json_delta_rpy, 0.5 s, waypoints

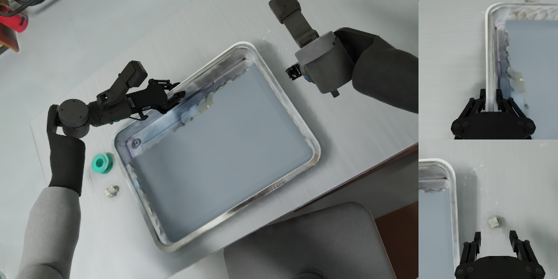R 472 -230 87, 49 11 -86, 21 -98 -1, 49. L 552 77 58, 23 -72 -66, -97 -22 -10, 19. Camera 98 -245 844, 34 31 -89, -24 -88 -40

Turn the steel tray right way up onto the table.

{"right": {"position": {"x": 1.5, "y": -0.3, "z": 0.0}, "rotation": {"roll": 0.1, "pitch": -0.1, "yaw": -0.4}}, "left": {"position": {"x": -2.3, "y": 1.0, "z": -14.5}, "rotation": {"roll": 0.1, "pitch": 1.4, "yaw": -0.3}, "grip": 0.01}}
